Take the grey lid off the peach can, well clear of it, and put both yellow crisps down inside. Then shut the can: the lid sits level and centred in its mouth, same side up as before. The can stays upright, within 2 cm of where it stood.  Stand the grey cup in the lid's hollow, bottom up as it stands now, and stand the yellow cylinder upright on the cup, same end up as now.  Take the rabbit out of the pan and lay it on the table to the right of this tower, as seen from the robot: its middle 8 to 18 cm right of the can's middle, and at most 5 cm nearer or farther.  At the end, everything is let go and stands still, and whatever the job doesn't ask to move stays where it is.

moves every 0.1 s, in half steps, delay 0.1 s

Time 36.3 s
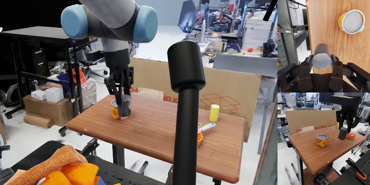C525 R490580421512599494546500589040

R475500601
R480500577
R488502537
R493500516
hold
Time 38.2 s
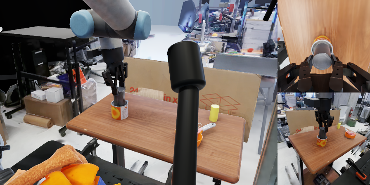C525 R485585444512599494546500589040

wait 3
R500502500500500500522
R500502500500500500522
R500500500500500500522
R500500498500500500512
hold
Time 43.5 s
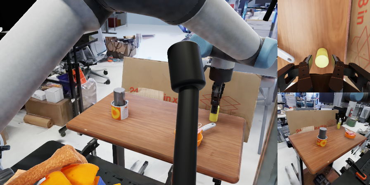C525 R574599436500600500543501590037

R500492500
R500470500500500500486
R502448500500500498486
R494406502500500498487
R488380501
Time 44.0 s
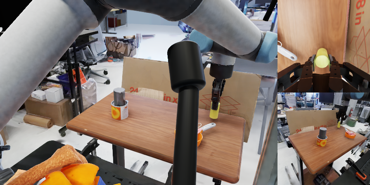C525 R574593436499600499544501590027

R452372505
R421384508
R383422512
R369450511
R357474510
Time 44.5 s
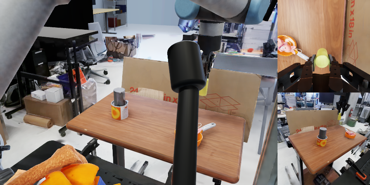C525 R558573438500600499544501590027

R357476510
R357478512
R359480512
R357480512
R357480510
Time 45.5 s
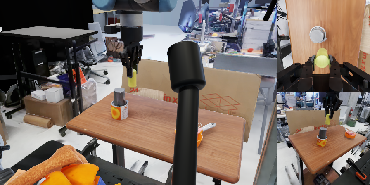C525 R494566443500600499544501590027

R484494499
R502494500
R502494500
R502494500
R502496498
R502496498
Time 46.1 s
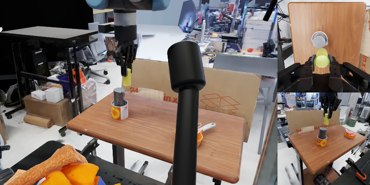C525 R492566443500600499544500590027

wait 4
R480500503
R458504504
R454514504
R464524502
R482526501
R490526501
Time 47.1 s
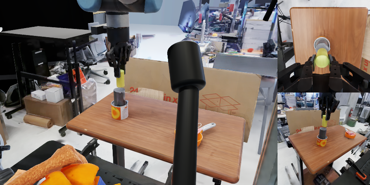C525 R486568443500600500544500590027

R496518500
R496512500
R496506500
R496506502
R496506502
R498504502
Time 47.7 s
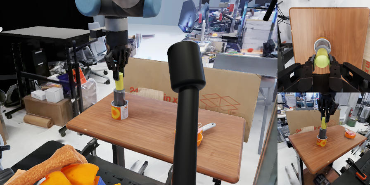C525 R485570444500600500544500590027

hold
R500500500500500500525
R500500500500500500525
R500500500500500500525
R500500500500500500514
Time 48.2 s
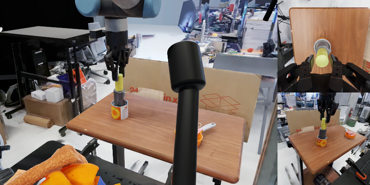C525 R485570444500600499544500590044

hold
hold
hold
R500478500
R500456500
R521434487502486500500
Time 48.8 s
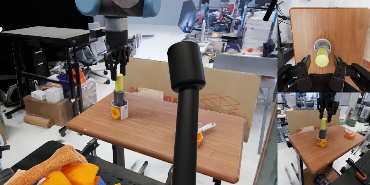C525 R485567444500600499544501590052

R544430472502472500500
R579468448502450500506
R600510435500438500506
R614540426500428500506
R616542426500428500500
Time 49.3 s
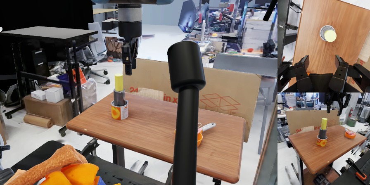C525 R499563434500600500513500599058

R616542424500430500500
R614544424500430500500
R614544424500430500500
R614546424500430500500
R610546428500432500500
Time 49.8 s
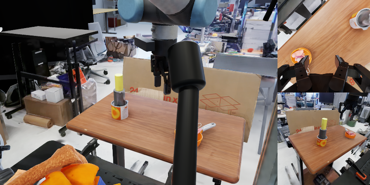C525 R525573418500600500457500590058

R604546429500434500500
R581538444500448502500
R562528455500462502500
R531516478500482502500
R515508489500492500500
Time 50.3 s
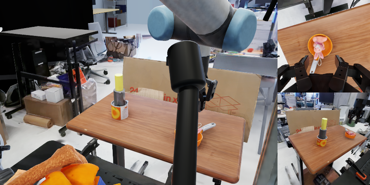C525 R544581405500600500424500565058

R502502498
hold
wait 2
R500522496500508500490
R498544492500516500490
R497576490500522500491
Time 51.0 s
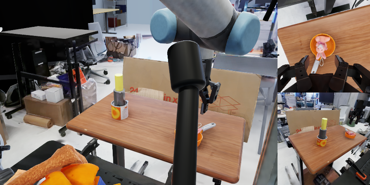C525 R545583404500600500424500565053

R499590490500522500500
R498584494500514500500
R500566496500508500500
R500544498
R500534498
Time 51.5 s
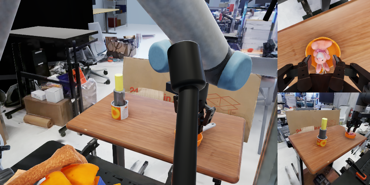C525 R544601403500600500432500574048

R500516498
R500508498
hold
hold
R500500498500500500480
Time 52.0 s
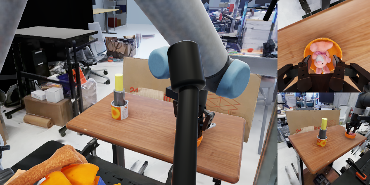C525 R544603403500600500432500574048

R500500498500500500480
R500496500500500500481
R502494500
R502468500500500500480
R502444500500500500480
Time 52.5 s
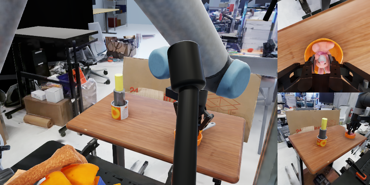C525 R544603403500600500433500574027

R473420523500500500481
R446418545500500500486
R408444575502498498486
R393476588502498498486
R381514594
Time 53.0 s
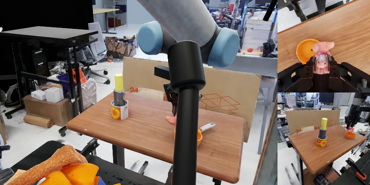C525 R533590411500600500432500574023

R385530592
R418558564
R452574539
R483568513
R490548507
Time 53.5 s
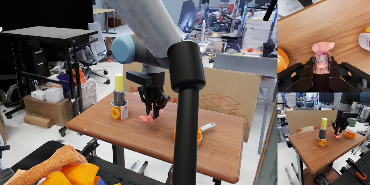C525 R515601426500600500432500574023

R496520502
R496508502
hold
hold
hold
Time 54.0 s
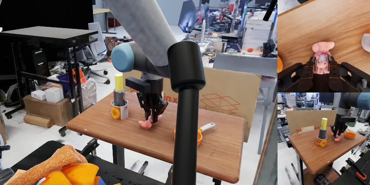C525 R514605426500600500432500574023

R498500500500500500536
R500500500500500500536
R500500500500500500536
R500500502500500500524
R500500500500500500512
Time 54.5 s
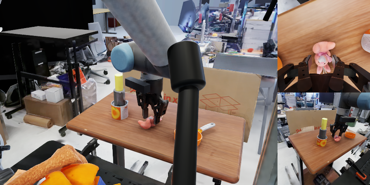C525 R514605426500600500432500574052

hold
hold
R502482500
R502464500
R504432500
R506412500
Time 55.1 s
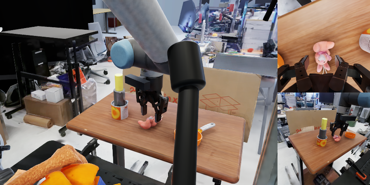C525 R514601426500600500432500573058

R514398495500500500527
R521400489500500500527
R525418489500500500525
R521436491502500498512
R514466495
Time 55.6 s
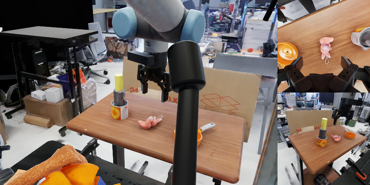C525 R517582425499600499432500573085

R508482496
R504496498
R504496498
R502496500
R502498500
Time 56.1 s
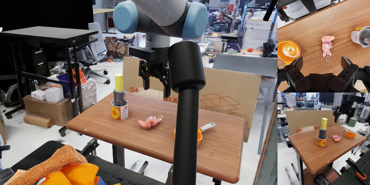C525 R518579424500600500432500573085

hold
hold
hold
hold
hold
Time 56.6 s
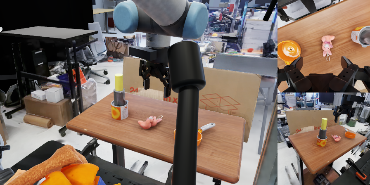C525 R518579424500600500432500573085

hold
hold
hold
hold
hold
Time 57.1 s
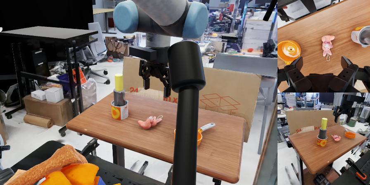C525 R518579424500600500432500573085

done
